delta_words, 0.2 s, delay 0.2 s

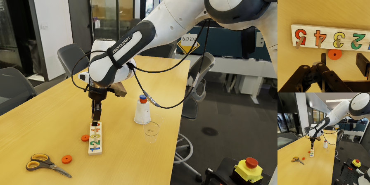R -178 462 690, -16 99 -3, 26 2 -96, 56. Camera 555, 1 43 90, 100 -3 0

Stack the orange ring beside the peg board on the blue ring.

R left 36 down 27 near 9 tipnear 2 cw 2 tipleft 2 open 1
